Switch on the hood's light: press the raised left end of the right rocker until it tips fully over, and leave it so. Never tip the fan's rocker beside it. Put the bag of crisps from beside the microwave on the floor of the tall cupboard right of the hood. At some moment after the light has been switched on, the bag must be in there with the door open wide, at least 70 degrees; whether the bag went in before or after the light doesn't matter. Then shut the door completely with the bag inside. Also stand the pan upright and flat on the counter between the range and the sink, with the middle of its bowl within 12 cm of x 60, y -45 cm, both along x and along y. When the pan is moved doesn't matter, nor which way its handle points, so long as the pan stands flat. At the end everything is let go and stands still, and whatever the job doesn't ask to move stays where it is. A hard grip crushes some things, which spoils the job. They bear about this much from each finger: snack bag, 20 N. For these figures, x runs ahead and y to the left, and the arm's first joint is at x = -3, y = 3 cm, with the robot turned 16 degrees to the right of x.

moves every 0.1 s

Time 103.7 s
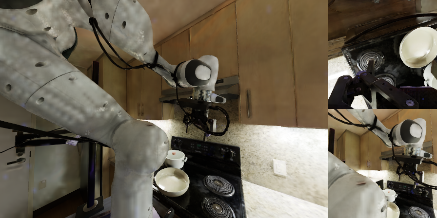C498 R538532359489597521439477576088e442452287

R497504506499501500477
R493509512497503500477
R487516523495506501479
R483522534493508501489
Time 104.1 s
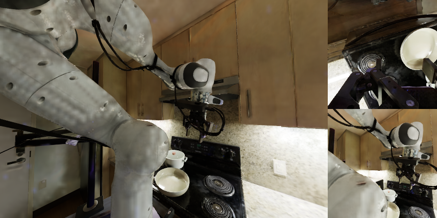C498 R536534362488598518441479578065e443451288

R478530547490511502500
R474536555487513504500
R473541560484514506500
R473544562482515508500
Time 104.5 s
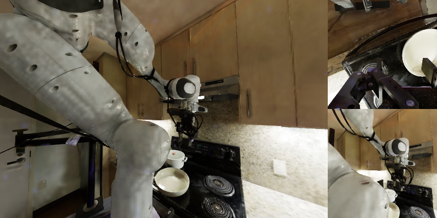C498 R528545375487599506451488586065e450445296

R475545564481515509500
R476544566481514510500
R476546567482513509500
R475548568483513508500
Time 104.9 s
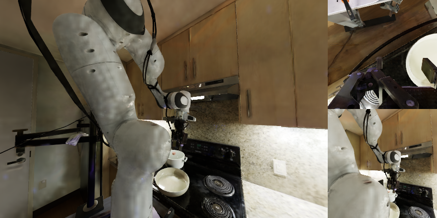C498 R519557391480597489463503593065e466438314

R473549568485513505500
R472550566486512503500
R471549564487511500500
R472549562488510497500
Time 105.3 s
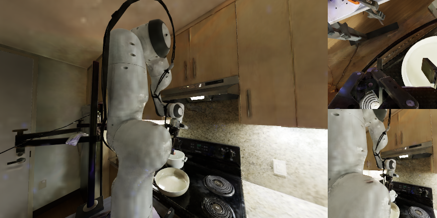C498 R510571408476595479474515595065e484439334

R471547560490510493500
R471546559491509491500
R470542556493508488500
R470539554495507486500
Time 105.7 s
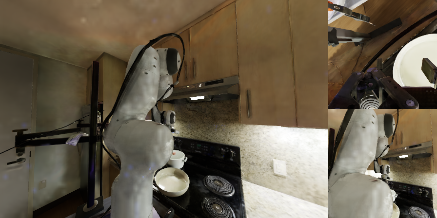C498 R500584423483594472483525595065e494446351

R470536551496507484500
R470534549498506482500
R471532546499506480500
R473532544501505478500
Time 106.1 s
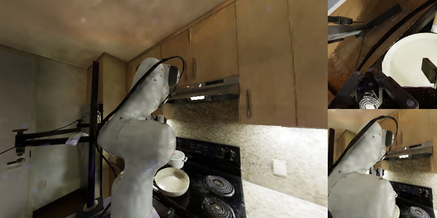C498 R490594436498595470492530595065e494453364

R473531541502505477500
R473530539504504476500
R473529535506503475500
R474528531507502474500
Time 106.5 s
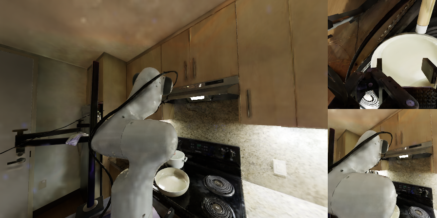C498 R480603445520594473501527596065e486461375

R475529526509501473500
R476529523510501473500
R478530519511500473500
R479531516512499474500
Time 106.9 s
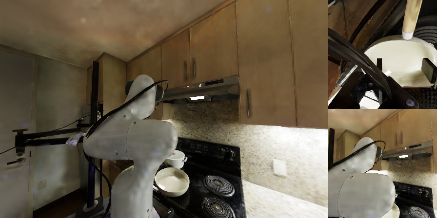C498 R471612450543589483506516598065e474469382

R483530514512499476500
R485528512512499479500
R491521511510499483500
R495515510509499486500
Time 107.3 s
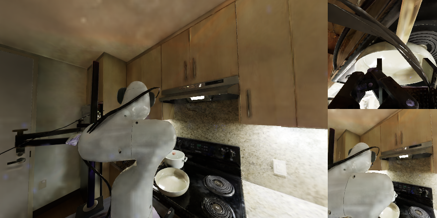C498 R465621451559580492506505600065e462477386

R501507510506500491500
R504501509504500494500
R505496508502501496500
R506495507502500496500
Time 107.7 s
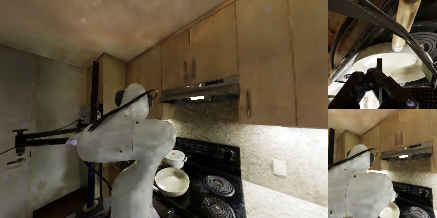C498 R464623452562578495506502600065e459480387

R504495506502500497500
R503496504501500497500
R502497503
R501498502
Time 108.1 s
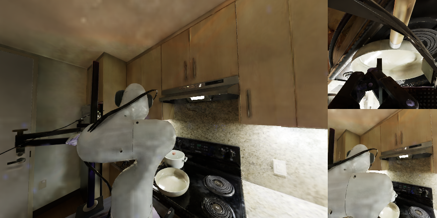C498 R465622453564577495506501600065e459480387

hold
hold
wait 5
R502504499
R505508499
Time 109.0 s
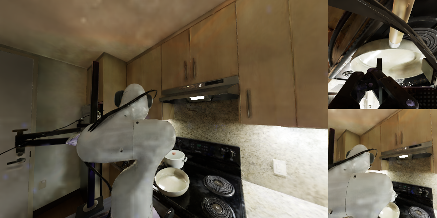C498 R465622454565576496506500600065e459481387

R509515499
R512521499
R515529500501501501500e495516507
R517536501e494520508
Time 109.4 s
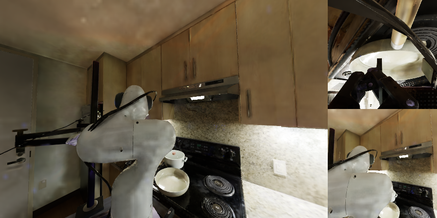C498 R470627453566575495507501600065e458484389

R518539501501502502500
R516540500501502503500
R512537500501502503500
R510534501501501503500e493523506
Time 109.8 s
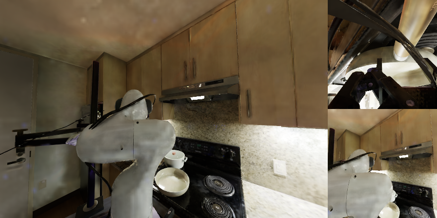C498 R477638452566575494508501600065e457491391

R507530502501501503500e491521504
R505527502501501503500
R500519501500501503500
R496512501500501503500
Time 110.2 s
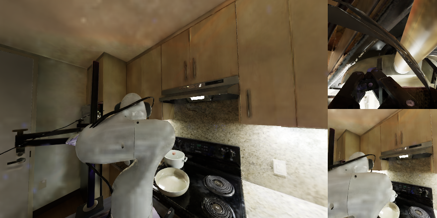C498 R480644452567574495508500600065e456496392

R495507501500501504500
R494504500500501504500
R495504499500501504500
R495504498500501504500
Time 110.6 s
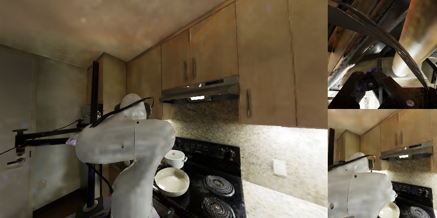C498 R479645453566575495509499600065e456497393

R497503498
R498502497
R499501497
R500500497
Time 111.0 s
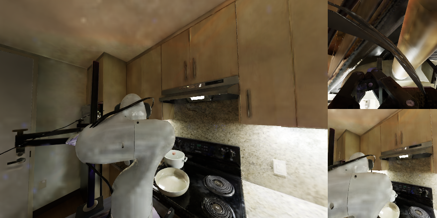C498 R478646453564577495509499600065e456497393

R500500497
R501499498
hold
hold
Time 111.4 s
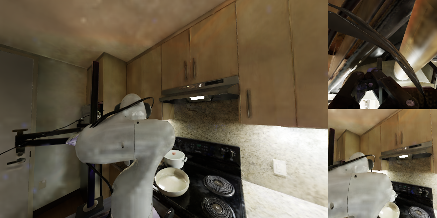C498 R478646452564577494509500600065e456497393

hold
hold
hold
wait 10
R500500500500500500460
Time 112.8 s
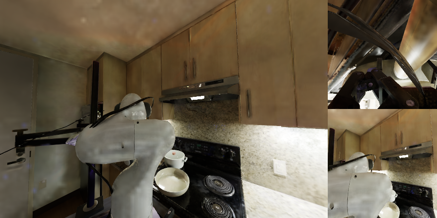C498 R478645452564577494509500600063e456496392

R500500500500500500460
R500500500500500500460
R500500500500500500460
R500500500500500500460
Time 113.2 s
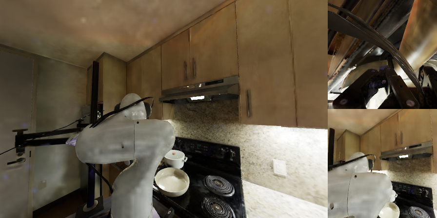C498 R478645452564577494509500600033e456496392

R500500500500500500465
R500500500500500499469
R500500500500500499469
R500500500500500499469
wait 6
R502488500
R505476500
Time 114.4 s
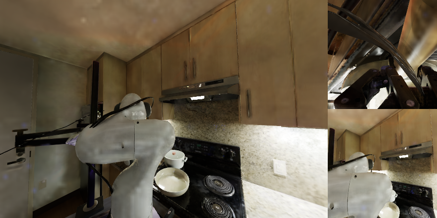C498 R478645452564577494509500600031e456495392

R509463500
R512451499
R516443499e502453481
R518439498e504450479
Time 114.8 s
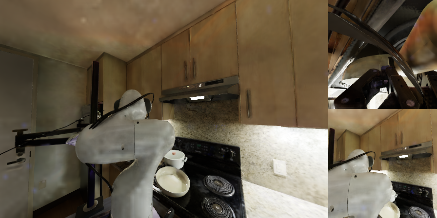C498 R481636453564576495509499600030e457489390

R521437496499499501490
R522436494
R526429487498499505490
R529423480497500507490
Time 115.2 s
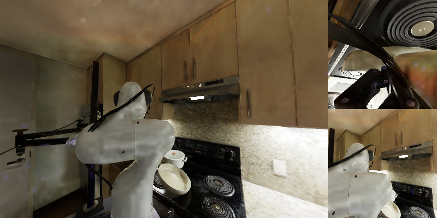C498 R487621452564577494508501600030e459476384

R535422470496500510490
R543422463495500511490
R553430457495499511490
R560439453495499510490
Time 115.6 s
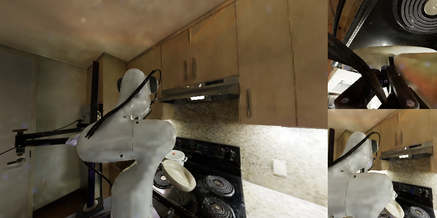C498 R498605443556582490508507599030e469460374

R565451452495498509490
R566459452495498509490
R566464456495497509490
R566465460496497508490
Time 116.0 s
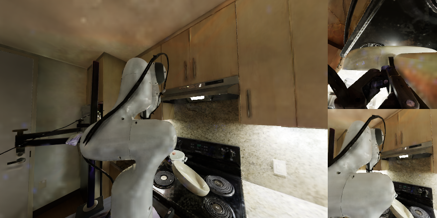C498 R518598428549586484506516599030e480451363

R568465465497497508490
R569464469498496508490
R571466474499495508490
R573467478500495507490
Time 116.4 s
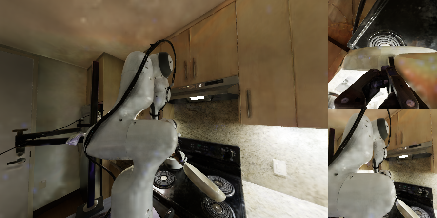C498 R538593416542589480501522598030e487447355

R576470482502494506490
R578473486503493505490
R580476489504492504490
R582479492505492503490
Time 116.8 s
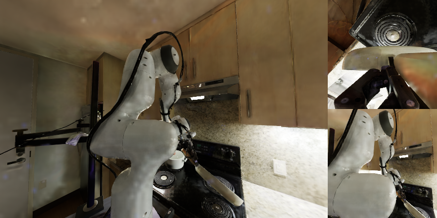C498 R559590407536591482494522597030e494446351

R585482495506491502490
R589486498507490500490
R592491499508490499490
R594495498508490497490
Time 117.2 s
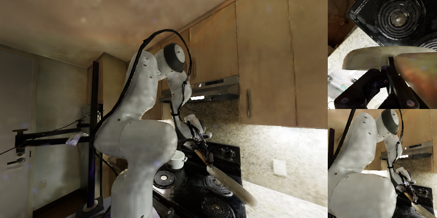C498 R580590401534594489485517597030e502448351

R594498494508490496490
R594499492508490496490
R593500489509491495490
R592499486509491495490
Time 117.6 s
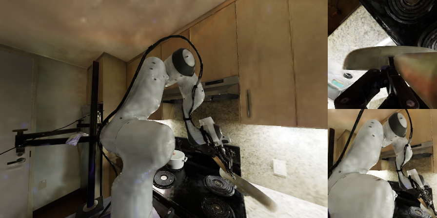C498 R602594393534594497477512596030e513453352

R592499482509492494490
R591498479509492494490
R591497477509493493490
R592496475509493493490
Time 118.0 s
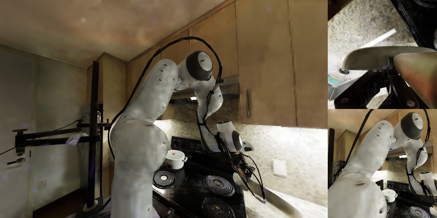C498 R621599382534594503470508595030e528460345

R592495473509494492490
R593494472510494491490
R591499471510495491490
R590505470509495491490
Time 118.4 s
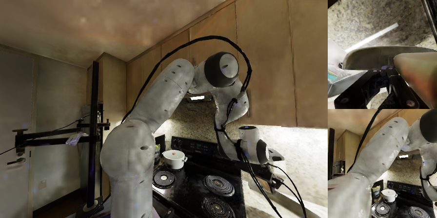C498 R640604370535593509465504593030e541469333

R579519472509496491490e542551463
R570531474509497491490e539558468
R552532483508499491490
R539527491507500492490
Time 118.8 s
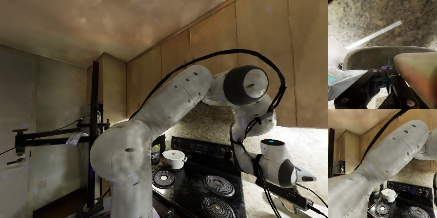C498 R651618360535593513462501592030e551482325

R528514497506500492490
R522502500505501492490
R514500498504501493490
R508502495503501494490
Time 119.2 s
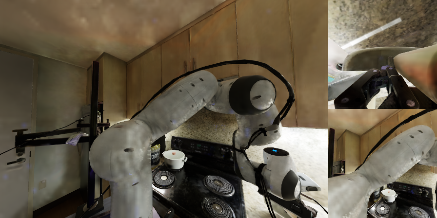C498 R652624360538591516461500592030e554488324

R502510492502501496490
R496518489502501497490
R491525487501501498490
R489529487500501499490
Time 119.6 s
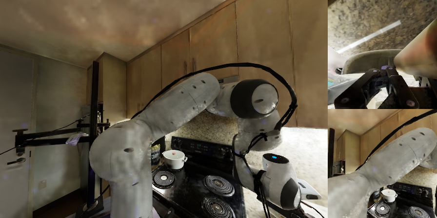C498 R648630358537591516461500592030e555491324

R488533487
R489535488500501500490
R490538488500501500490
R491540488499501501490
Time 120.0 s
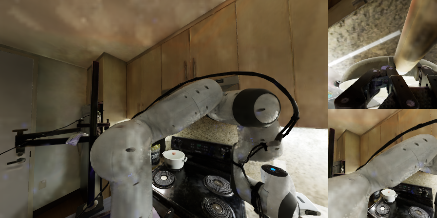C498 R640643355533593515461499592030e557497325

R496542489499501500490
R499543491499501500490
R504540493500502500490
R506538494
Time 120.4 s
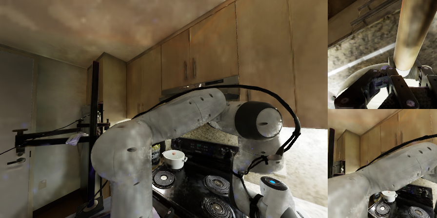C498 R635656353529595513461499592030e559506325

R510531494
R512525495500501497490
R514515495500502497490
R515507496501502496490
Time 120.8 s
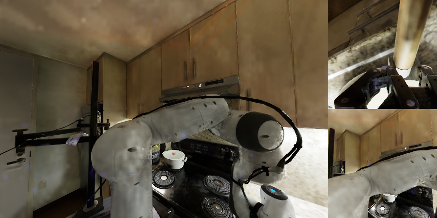C498 R634663352528595513460499592030e560512326

R515503497501502496490
R514503496501502497490
R514503496501502497490
R514503496501502497490
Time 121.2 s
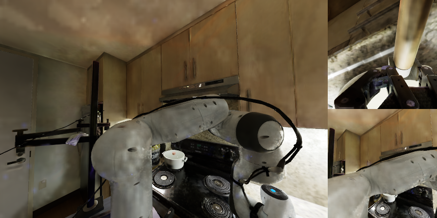C498 R635663352529595513461500592030e560512326

R512503496501502497490
R509503497
R506503497
R504503497
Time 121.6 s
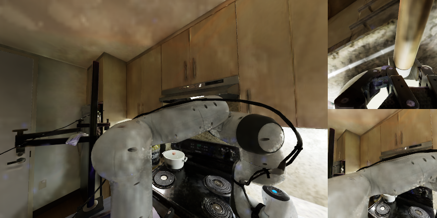C498 R637663352531594513461500592030e560514326

R502503497
R501503497
R500503498
R499503498
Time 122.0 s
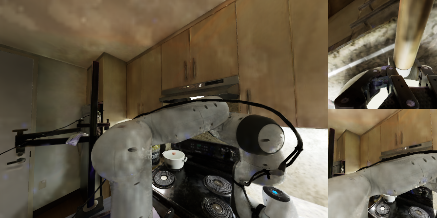C498 R638663352532594513462500592030e560514326

R499503498
R498503498
R498503498500500501530
R498503498500500501530
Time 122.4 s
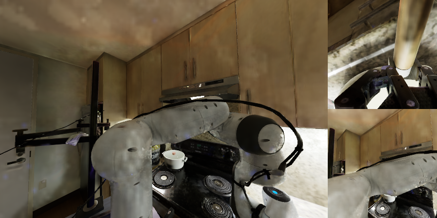C498 R638663352532594513462500592033e560514326

R498503498500500501530
R498502499500500501523
R498499501500500500514
R499496502500500500506
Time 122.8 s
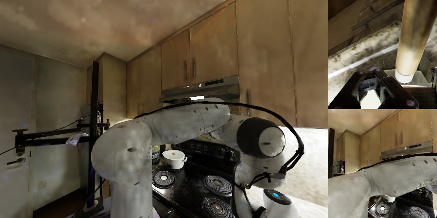C498 R638665351532594513462500593060e560516325

R499495502
R499495502
R499495502
R498496502
R498496502
R497497501
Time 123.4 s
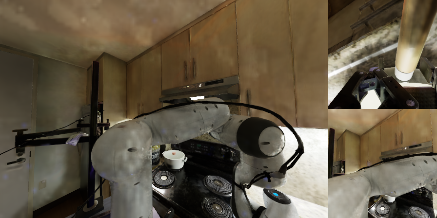C498 R638664351532594513462500593060e560515325

R497498500
R494485499
R493472497
R492459496
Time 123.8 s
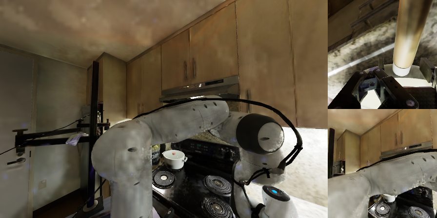C498 R638661352532594513462500592060e559512326

R491452495
R489449494
R487449493
R487440496498499502485
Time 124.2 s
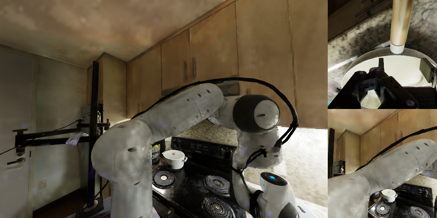C498 R637646352533593513461501592058e557498326

R488431499496498501485
R488423502493497501487
R487418505490496502500
R485417505487497502500
